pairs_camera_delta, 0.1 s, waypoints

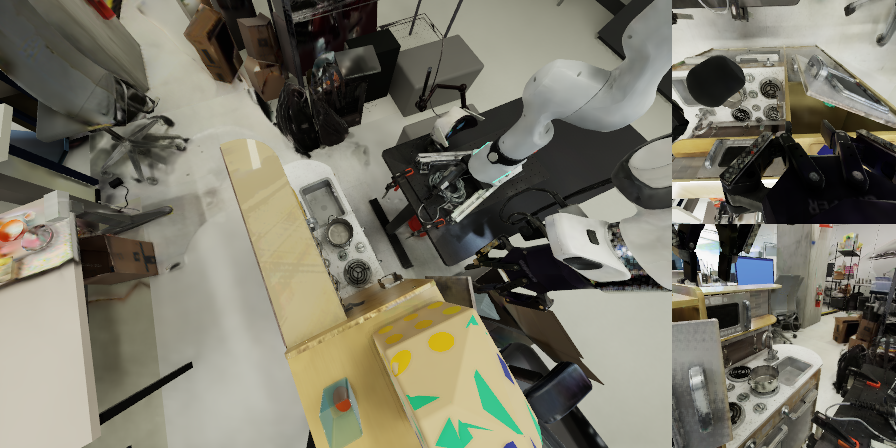R 312 117 415, -29 38 88, 39 88 -25, 42. Camera 986, -1 -27 -96

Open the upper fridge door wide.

position x=-37 y=+34 z=+43 rotation rx=-0.8 ry=-2.2 rz=-1.2 grip=+1
